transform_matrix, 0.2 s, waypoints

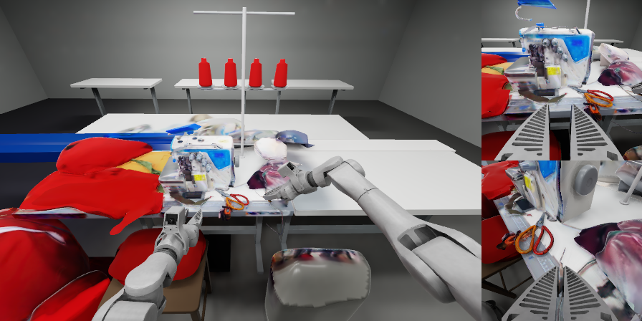R 690 -108 46, 41 56 -72, 81 -59 0, 8. L 539 185 107, 93 -5 -38, -5 -100 0, 39. Base. Camera 48 24 651, 84 -2 -54, -1 -100 1
right matrix: 0.421 0.810 0.409 0.690 0.581 -0.587 0.565 -0.108 0.697 0.000 -0.717 0.046; gripper: 0.008
left matrix: 0.375 -0.051 0.926 0.539 -0.021 -0.999 -0.047 0.185 0.927 -0.002 -0.376 0.107; gripper: 0.039
base: 0.000 0.000 0.000

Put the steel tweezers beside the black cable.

right matrix: 0.464 0.758 0.458 0.694 0.539 -0.652 0.532 -0.132 0.702 0.000 -0.712 0.049; gripper: 0.000
left matrix: 0.376 -0.051 0.925 0.539 -0.021 -0.999 -0.047 0.185 0.926 -0.002 -0.377 0.107; gripper: 0.038
base: 0.000 0.000 -0.001
